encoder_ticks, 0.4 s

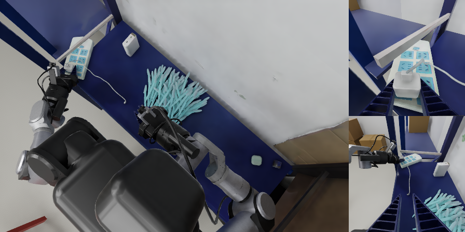R joints -54 -27 61 -125 -51 47 -87, 196 218 267, -5 91 -41, 100 5 0, 24. L joints 32 18 34 -78 -32 -16 21, 145 658 46, 74 56 -37, 61 -79 0, 41. Camera 147 -8 1126, 14 13 -98, 67 -74 0
1435,1745,2743,625,1473,2579,1059,24,2409,2254,2436,1161,1688,1866,2291,41

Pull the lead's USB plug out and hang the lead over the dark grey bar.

1435,1745,2743,625,1473,2579,1059,25,2408,2268,2417,1170,1760,1872,2350,0
